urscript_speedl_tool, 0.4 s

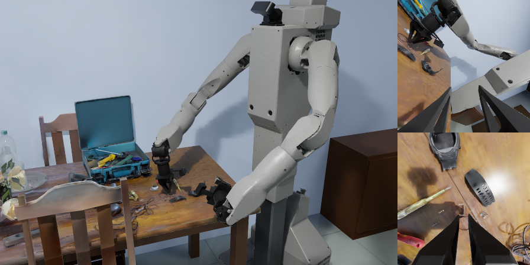R -148 860 1541, 17 99 -3, -17 0 -99, 18. L 71 717 1341, -16 -12 98, 46 -89 -3, 52. Base. Head -23 60. Camera 894, 0 34 94, 100 0 0

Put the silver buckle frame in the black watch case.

speedl(in_tool([0.012, 0.000, 0.022, 0.00, 0.01, -0.01]), a=5) # right
rq_move(206) # right
speedl(in_tool([0.000, 0.000, 0.000, 0.00, 0.00, 0.00]), a=5) # left
rq_move(102) # left
set_base([0.000, 0.000, 0.000])
set_head([0.00, 0.00])
